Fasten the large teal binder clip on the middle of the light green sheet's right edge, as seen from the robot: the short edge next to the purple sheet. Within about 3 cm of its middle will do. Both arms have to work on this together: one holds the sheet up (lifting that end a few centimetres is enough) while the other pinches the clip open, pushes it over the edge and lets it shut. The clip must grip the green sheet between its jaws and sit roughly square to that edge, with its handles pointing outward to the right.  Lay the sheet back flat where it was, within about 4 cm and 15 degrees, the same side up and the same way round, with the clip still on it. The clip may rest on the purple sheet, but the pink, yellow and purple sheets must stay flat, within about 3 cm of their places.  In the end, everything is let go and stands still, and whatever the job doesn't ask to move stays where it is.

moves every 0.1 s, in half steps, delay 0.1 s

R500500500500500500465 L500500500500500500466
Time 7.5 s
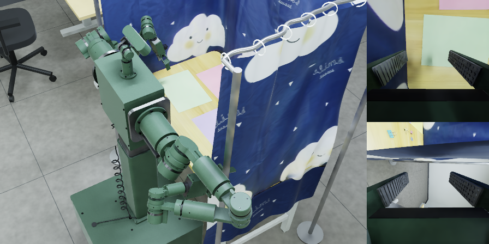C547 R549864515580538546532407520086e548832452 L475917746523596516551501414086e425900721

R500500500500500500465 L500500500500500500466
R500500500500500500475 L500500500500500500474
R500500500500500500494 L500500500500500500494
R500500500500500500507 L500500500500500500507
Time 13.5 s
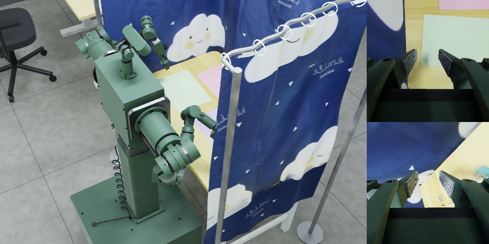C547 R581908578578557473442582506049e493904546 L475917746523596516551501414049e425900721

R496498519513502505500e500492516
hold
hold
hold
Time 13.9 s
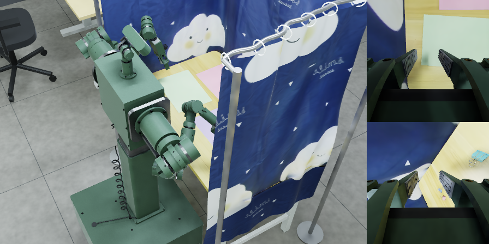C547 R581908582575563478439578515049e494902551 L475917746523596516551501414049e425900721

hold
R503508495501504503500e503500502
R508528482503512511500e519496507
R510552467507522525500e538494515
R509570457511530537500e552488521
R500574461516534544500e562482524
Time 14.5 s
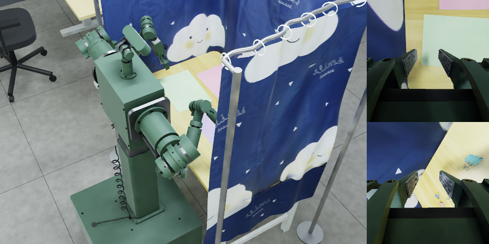C547 R582917577562573472431568526049e499901553 L475917746523596516551501414049e425900721

R484570472519536548500e567476527
R468556488521536551500e566470529
R457538507525532553500e565466531
R452518523525524549500e557464529
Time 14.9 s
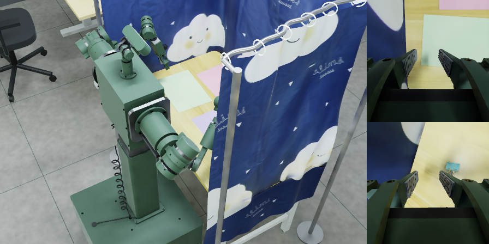C547 R576931572521594473422533553049e512896559 L475917746523596516551501414049e425900721

R455500530522518543500e546466524
R462492529518512533500e536472518
R477490519510506519500e522484510
R494494506503502506500e510494503
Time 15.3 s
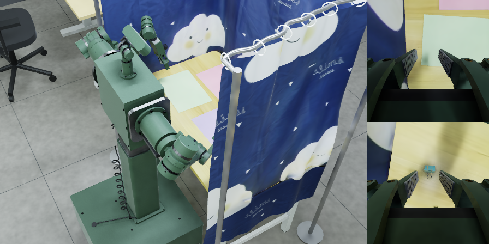C547 R567932578490599486424502565049e521890563 L475917746523596516551501414049e425900721

hold
hold
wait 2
R498512496
R495522493
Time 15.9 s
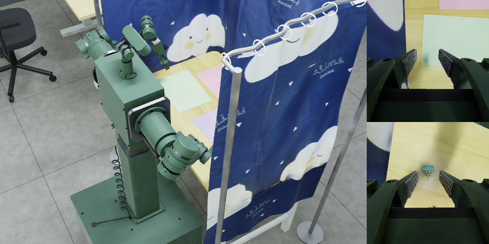C547 R567932578489599487424500565049e522889563 L475917746523596516551501414049e425900721

R494526490500502500500
R494526490500504500496
R494526490
R494526490500504500500
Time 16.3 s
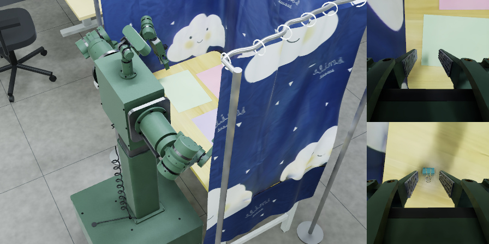C547 R566937576489599487425500567048e520892561 L475917746523596516551501414049e425900721

R495524493
R496522495e499514481
R497516498e503510483
R499510497
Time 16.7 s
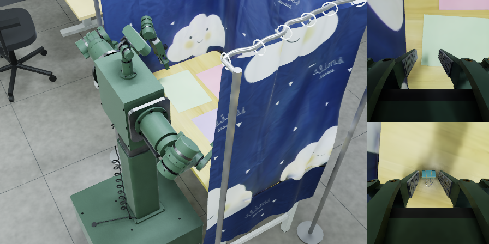C547 R565942575489599488426500568045e518895558 L475917746523596516551501414049e425900721

R498504499500500500460
R498500499500500500460
R500500500500500500467
R500500500500500500472
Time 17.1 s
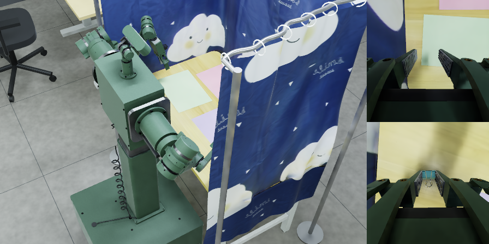C547 R565942575489599488426500568029e518895558 L475917746523596516551501414049e425900721

R500500500500500500472
R500500500500500500472
R500478500
R500456500
R502448501
R502448501
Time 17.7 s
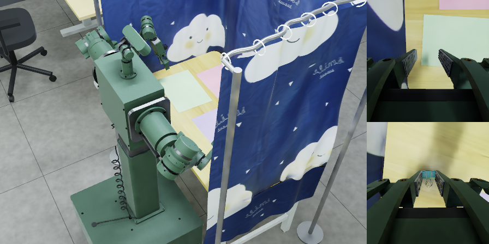C547 R564936574488599487426500568029e520894559 L475917746523596516551501414049e425900721

R503470502
R503492502
hold
hold
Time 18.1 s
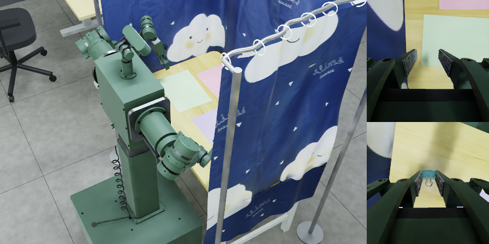C547 R565931575489599488426500568029e522891561 L475917746523596516551501414049e425900721

hold
R501500503500498500490e502498501
R502498508501492498490e502498501
R505494515504484498490e502498501
R510494522506474497490e503498502
R512492530507468495490e504496500
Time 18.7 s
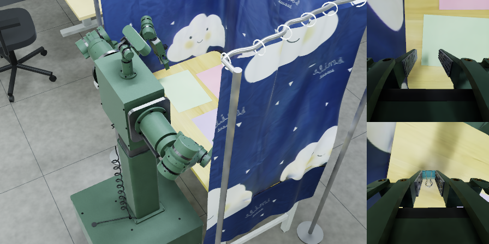C547 R565930577491599489420500560029e522891561 L475917746523596516551501414049e425900721

R513488538506462494490e504496500
R512486544507454492490e505496503
R510484550509446492490e503496502
R509484556508442491490e504496500
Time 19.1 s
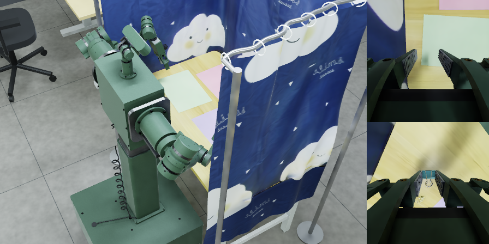C547 R568928586499600493405501531029e523890561 L475917746523596516551501414049e425900721

R504482560508438491490e506494501
R500482564506432490490e505494503
R495482569504428489490e505494503
R487482571504426489490e505494503
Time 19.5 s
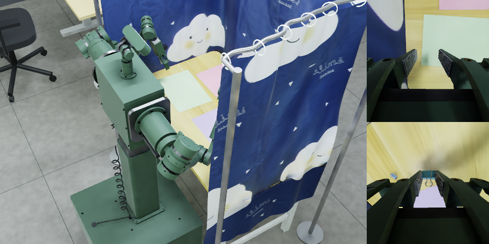C547 R568924599508600500402508482029e524889561 L475917746523596516551501414049e425900721

R480482571504424489490e505494503
R472484572501420487490e505494503
R463486571499418486490e505492503
R455488569498420487490e505492503
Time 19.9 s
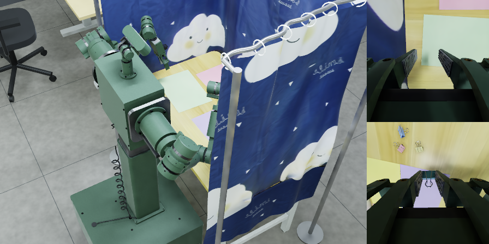C547 R563920615515598510431517429029e525888562 L475917746523596516551501414049e425900721

R450492566497418489490e504492505
R444498560495418488490e502494504
R437502554495420488490e503494502
R433506549495420488490e503494502
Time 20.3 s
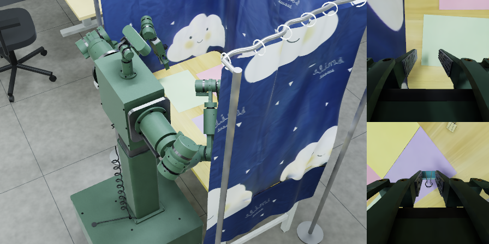C547 R551919629515597517489519402029e526886563 L475917746523596516551501414049e425900721

R432510542494424487490e502494504
R430512533493426489490e501494505
R428516528492428491490e501494505
R430518522493432492490e500494504
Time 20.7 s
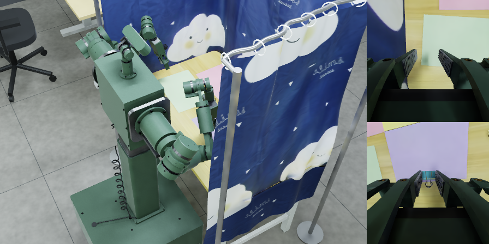C547 R536921637512597520547512413029e526885563 L475917746523596516551501414049e425900721

R432520514492438493490e501496503
R436522507492442493490e501496503
R442522504494446494490e501496503
R449522500493454496490e501496503
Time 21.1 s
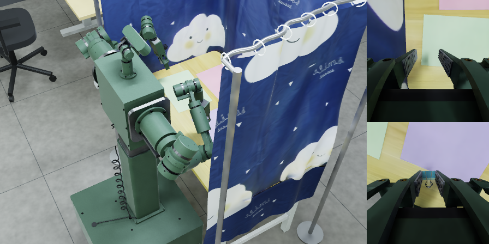C547 R522926640508598520582505443029e527884564 L475917746523596516551501414049e425900721

R454520499493460496490e500496504
R461516496495466497490e500496504
R470512496497474498490e499498502
R479510497497482498490e499498502
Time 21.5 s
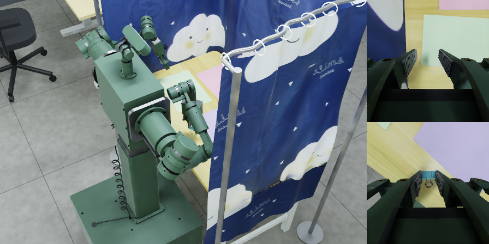C547 R513930640505598518595501469029e527884565 L475917746523596516551501414049e425900721

R488506497498490499490e499498502
R496502500e500500500
hold
hold
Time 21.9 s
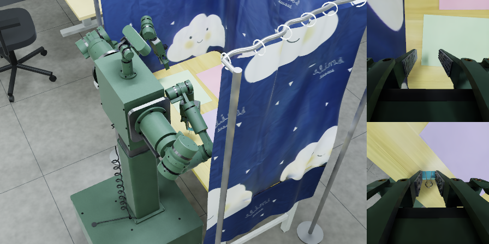C547 R510930639504598517597500475029e527884565 L475917746524596516551501414049e425900721

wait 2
R500512500
R501524498
R500526496
R499526497
R499528497
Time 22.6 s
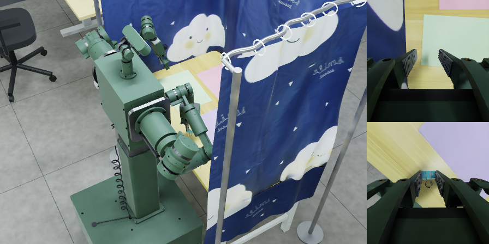C547 R510935639504598517597500475029e527885563 L475917746524596516551501414049e425900721

R499526497
R500522500
R501520503
R502514501
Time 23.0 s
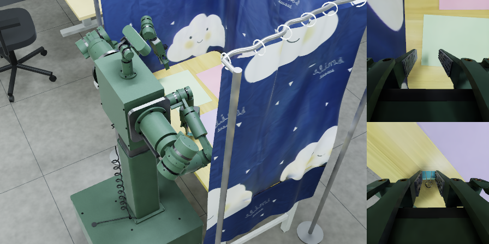C547 R510940639504598517597500476029e526887561 L475917746524596516551501414049e425900721

R502508501
R500504500500500500523
R500502500500500500523
R500500500500500500522
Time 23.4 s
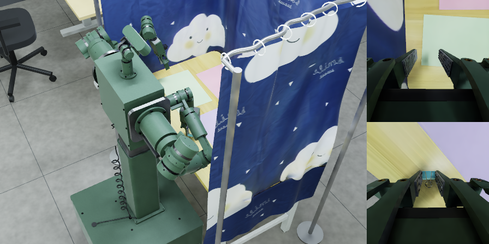C547 R510942639504598517597500475036e526888560 L475917746524596516551501414049e425900721

R500500500500500500508
hold
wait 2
R499470495
R499442490
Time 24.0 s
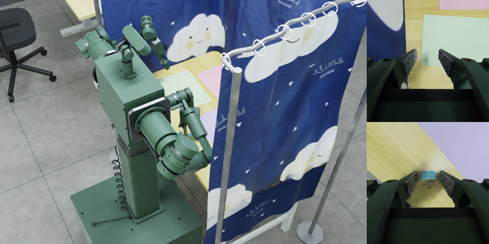C547 R510941639504598517597500475049e526887561 L475917746524596516551501414049e425900721

R498432492
R496430491
R498460496
R499490502
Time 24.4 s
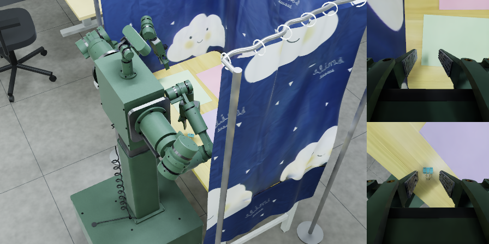C547 R510928637504598517597500476049e527884564 L475917746524596516551501414049e425900721

hold
hold
R492500502501502505500e498506496
R468504507510506519500e488524481
R443504511518512536500e475550460
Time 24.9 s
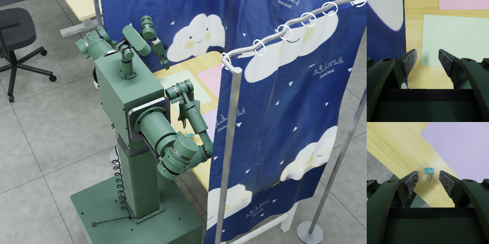C547 R508927637500598519597505474049e526885563 L475917746524596516551501414049e425900721

R436496511524522551500e461566440
R443486511529532558500e446574425
R465478505529542561500e430576409
R499476495529550558500e416570401
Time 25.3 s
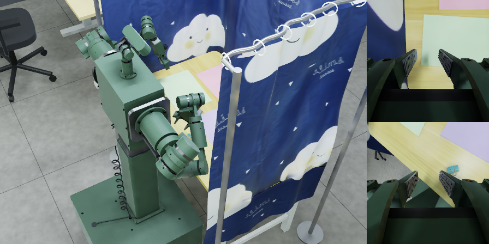C547 R496925640470586541580546462049e516899549 L475917746524596516551501414049e425900721

R534480481526556552500e409558394
R560490461520560546500e408542396
R575500446516558537500e410528400
R575508437510550527500e422514415
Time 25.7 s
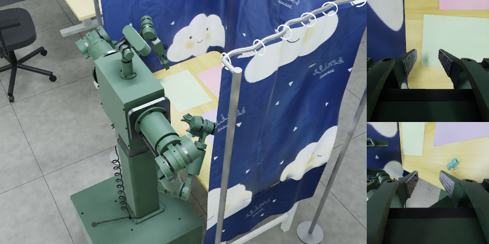C547 R505921635467563570537577448049e498910529 L475917746524596516551501414049e425900721

R561512443503536518500e441504438
R535510463501522510500e467500465
R513504485501508503500e486500485
R502502497
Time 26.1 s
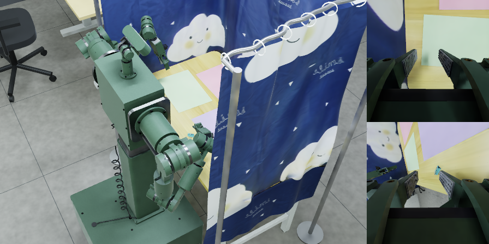C547 R515922626477557579516582445049e487911517 L475917746524596516551501414049e425900721

hold
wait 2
L505502496500504500500e503500499
L521504484499516502500e508498498
L541508466500530504500e516494496
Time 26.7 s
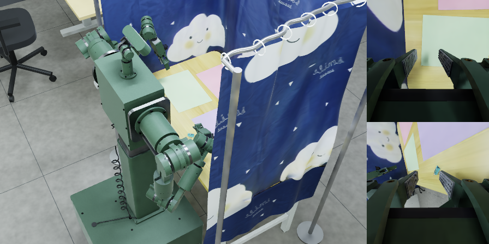C547 R515922626477557579516582445049e487911516 L476917745524596515548501412049e425900721

L559510446500544504500e526492492
L572512428500556504500e530490488
L582514411500566504500e537488484
L584514394498576503500e542484483
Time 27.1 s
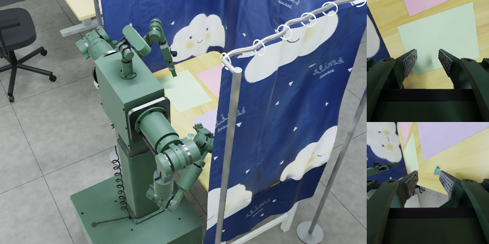C547 R515922626477557579516582445049e487911516 L490919732524597506513502401049e431898719

L582514379498582503500e546482480
L574516365499584502500e547478479
L565516355499588502500e548476477
L551514352499588502500e551472476
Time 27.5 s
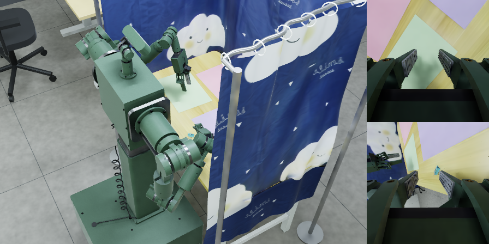C547 R515922626477557579516582445049e487911516 L507923704521597490451501413049e440894714

L537514353499586502500e547470474
L524514359498582499500e546470473
L512516368498578499500e541472473
L500516380497572501500e538470474
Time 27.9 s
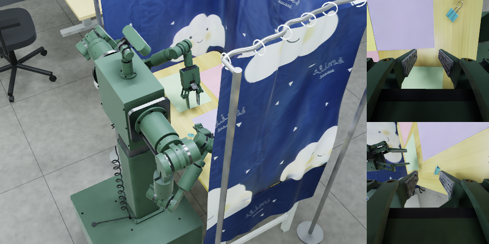C547 R515922626477557579516582445049e487911516 L514926672510597478408500461049e450888709

L494514395497564501500e536470474
L489514411498556499500e529474478
L489514427498546499500e525476480
L488512445500536500500e521480484
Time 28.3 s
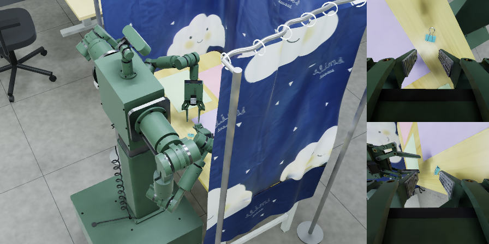C547 R515922626477557579516582445049e487911516 L513930650499597474400500507049e457882704

L490508462500526500500e514484487
L496504479500516500500e509492492
L500502493e505496496
hold
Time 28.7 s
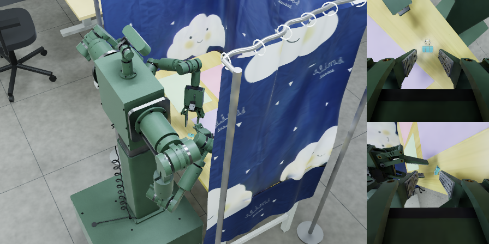C547 R515922626477557579516582445049e487911516 L511931643494597475403500524049e460879702

hold
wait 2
L498512496
L498522492
L498524492
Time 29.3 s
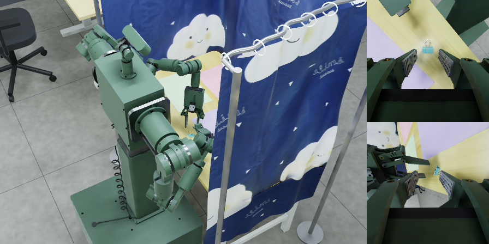C547 R515922626477557579516582445049e487911516 L511933642494597475403500524049e459880701

L498524492499502502496e485524470
L498526492e483528462
L496524486
L496522491
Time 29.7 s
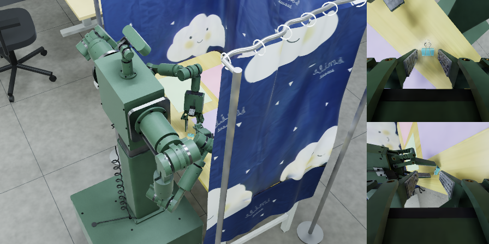C547 R515922626477557579516582445049e487911516 L511938640493597475403500525046e457884696

L497522494
L498516496e487516479
L498508499e487516474
L498504496500500500460
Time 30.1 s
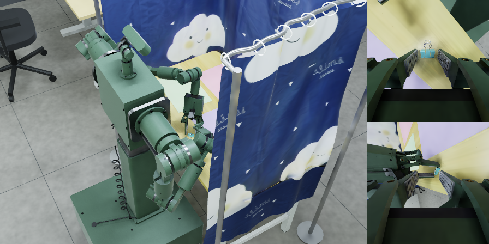C547 R515922626477557579516582445049e487911516 L510942639493597475403500525045e455886694

L500502500500500500460
L500500500500500500467
L500500500500500500472
L500500500500500500472
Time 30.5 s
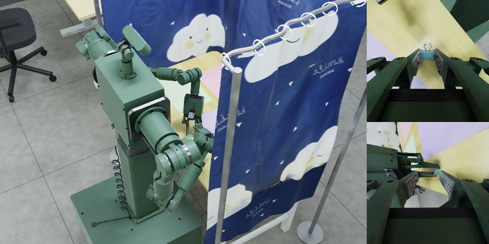C547 R515922626477557579516582445049e487911516 L510942639493597475403500525029e455887692

L500500500500500500472
L500488500
L500476500
L505474496494488499490
L506478494489476498490
L503480495488472500490e479522488
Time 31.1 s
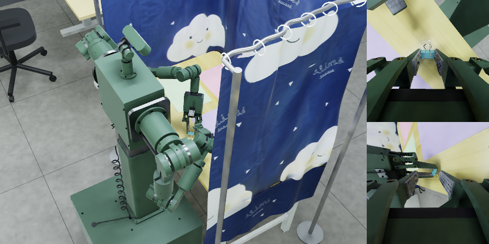C547 R515922626477557579516582445049e487911516 L511938639496596472402501519029e454887692

L504480493488472500490e478522485
L503480490488472500490
L504480493488472500490
L504480493488474500490
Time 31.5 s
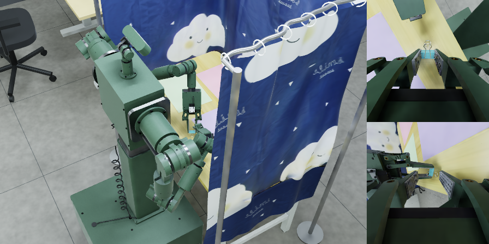C547 R515922626477557579516582445049e487911516 L512933637503593463400502497029e450892690

L504480493488474500490
L504480493488472500490
L504480493488472500490
L502490497493486500490
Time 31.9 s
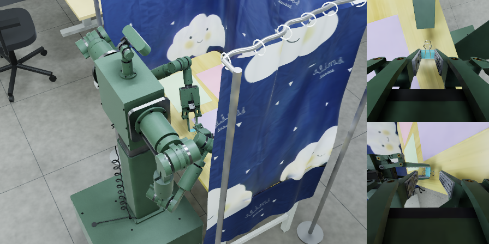C547 R515922626477557579516582445049e487911516 L513929636511589457403501476029e446895688

Le498502508
hold
hold
hold
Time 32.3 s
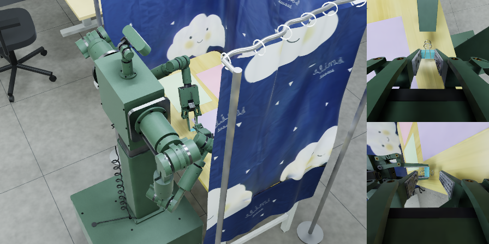C547 R515922626477557579516582445049e487911516 L513928636513589455404500473029e445896688

hold
L501498494
L503496488
L503496488
L503496490
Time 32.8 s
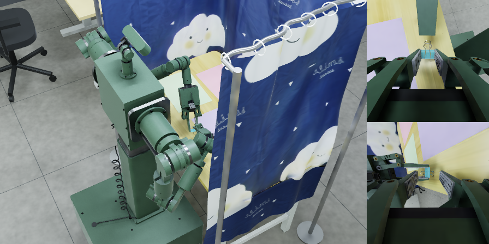C547 R515922626477557579516582445049e487911516 L513928634512589455404500473029e445896687

L503498490
L502498492
L501498494
L503492488
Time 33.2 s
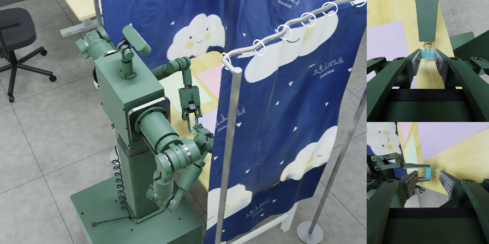C547 R515922626477557579516582445049e487911516 L514927633512589455404500473029e446895686

L506488482e511490504
L505488487e511490509
L502492492
L501496494
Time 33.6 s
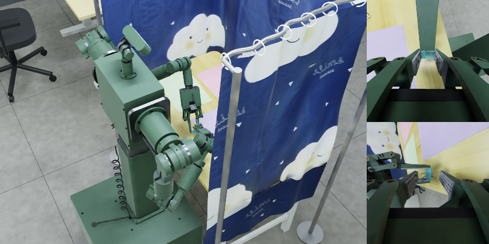C547 R515922626477557579516582445049e487911516 L515925630513589455404500473029e448894687

hold
hold
hold
R500500500500500500477
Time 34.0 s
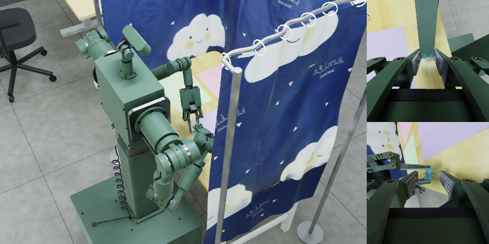C547 R515922626477557579516582445049e487911516 L515925629512589455404500473029e448894686

R500500500500500500477
R500500500500500500484
R500498500500500500495
R500498500500500500495
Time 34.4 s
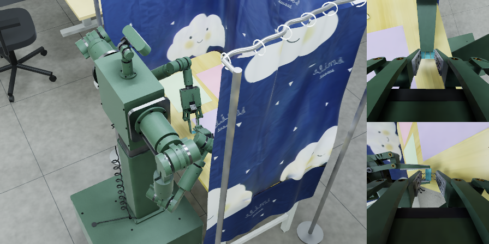C547 R515922626477557579516582445032e487911516 L515925629512589456404500473029e448894686

R500500500500500500495
R500500500500500500505
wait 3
R500500500500500500490 L500500500500500500519
L500500500500500500519
L500500500500500500518
R500500500500500500479 L500500500500500500507
